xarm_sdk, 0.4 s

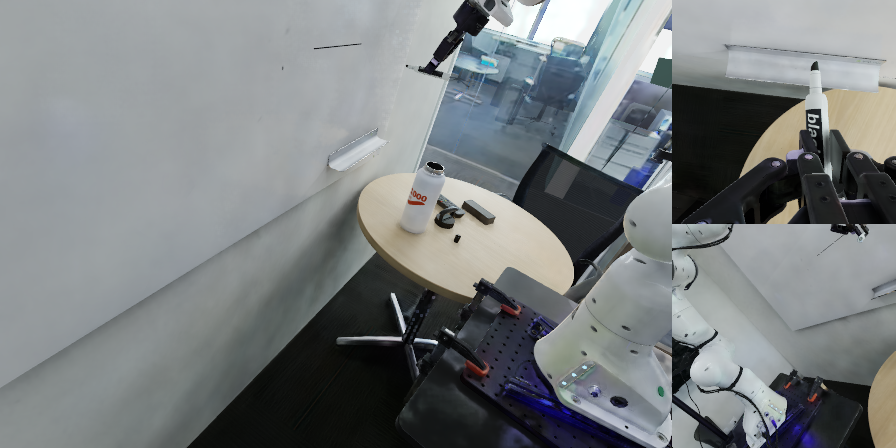R 586 -315 506, 38 10 -92, 23 -97 -1, 16. Camera 165 678 685, 42 -71 -56, -77 -61 19
arm.set_servo_cartesian([586.1, -314.8, 505.6, -179.1, -23.2, 12.7])
arm.set_gripper_position(161)

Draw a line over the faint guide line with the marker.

arm.set_servo_cartesian([578.5, -313.2, 505.1, -179.9, -23.7, 12.5])
arm.set_gripper_position(1)
